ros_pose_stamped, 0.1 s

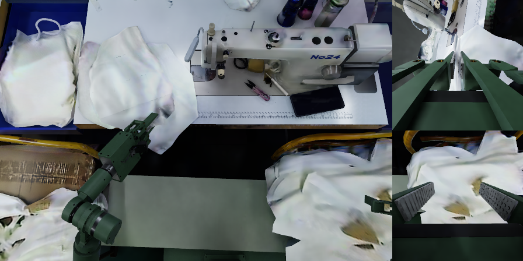R 316 -438 314, 28 0 -96, -2 -100 0, 85. L 549 259 382, 77 -41 -49, -58 -14 -80, 9. Camera 289 130 1182, 27 0 -96, 0 -100 0
right_pose: {position: {x: 0.3156, y: -0.4377, z: 0.3139}, orientation: {x: 0.990, y: -0.009, z: 0.142, w: 0.000}}
right_gripper: {position: 0.0852}
left_pose: {position: {x: 0.5487, y: 0.2592, z: 0.3817}, orientation: {x: -0.585, y: 0.633, z: -0.478, w: 0.170}}
left_gripper: {position: 0.0085}

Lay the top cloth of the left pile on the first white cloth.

left_pose: {position: {x: 0.5185, y: 0.2494, z: 0.3623}, orientation: {x: -0.605, y: 0.627, z: -0.470, w: 0.143}}
left_gripper: {position: 0.0000}
